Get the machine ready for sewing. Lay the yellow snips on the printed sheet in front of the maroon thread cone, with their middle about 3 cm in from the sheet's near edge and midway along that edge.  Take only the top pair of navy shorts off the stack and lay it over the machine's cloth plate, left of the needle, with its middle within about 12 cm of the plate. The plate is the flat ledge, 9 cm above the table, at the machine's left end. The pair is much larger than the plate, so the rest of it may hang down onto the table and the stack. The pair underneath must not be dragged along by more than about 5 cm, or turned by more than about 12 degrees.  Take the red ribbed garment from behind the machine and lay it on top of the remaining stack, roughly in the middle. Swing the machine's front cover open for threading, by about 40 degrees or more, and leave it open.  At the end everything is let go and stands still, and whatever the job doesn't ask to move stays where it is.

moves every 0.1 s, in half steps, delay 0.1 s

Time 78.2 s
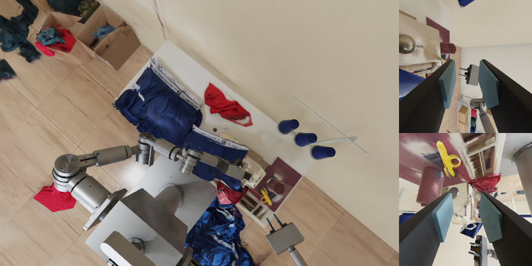C583 R597791172465564568411499455034e578754080 L560747230583543466536410474030e443743270

hold
L496486502
L492474505502500504500
L483458517505500506500
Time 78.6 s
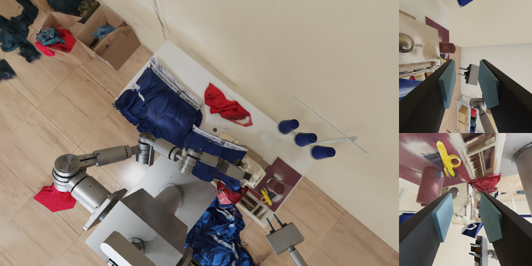C583 R597791172465564568411499455034e578754080 L559745230583544465537411474030e443740271

L476446526507500509500
L478462528507500507500
L482482525506500504500
L484492523504500504500
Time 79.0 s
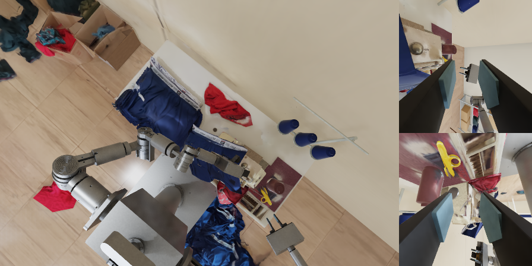C583 R597791172465564568411499455034e578754080 L555738234581549467541414470030e443734275

L484492521504500504500
L484492523505500506500
L484492523506500504500
L484490523506500504500
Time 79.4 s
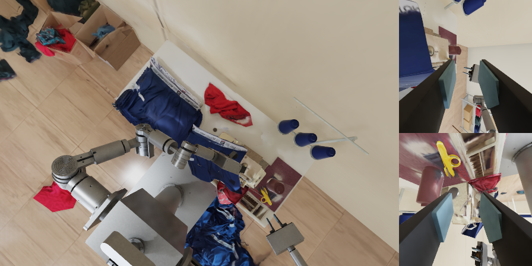C583 R597791172465564568411499455034e578754080 L551737239578554469545417468030e442731279

L485494517
L486492519504500504500
L484496523503498506500
L484494523504498504500
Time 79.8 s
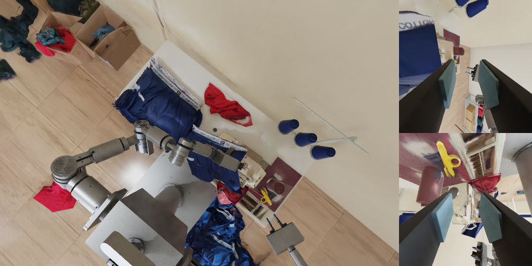C583 R597791172465564568411499455034e578754080 L548735243576558471548419465030e441728282

L484496523506500504500
L484494523506500504500
L482494523504500504500
L482496523504500504500
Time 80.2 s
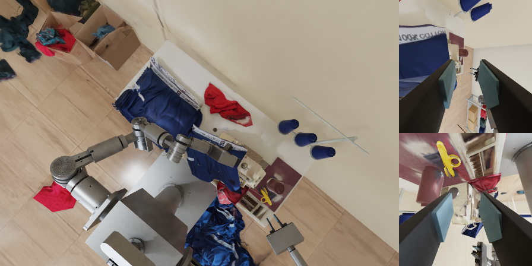C583 R597791172465564568411499455034e578754080 L544735248574562473551422463030e440725284

L486496521504500504500e498498502
L488498519506502504536e500498500
L486500521506504504536
L484502525508502505521
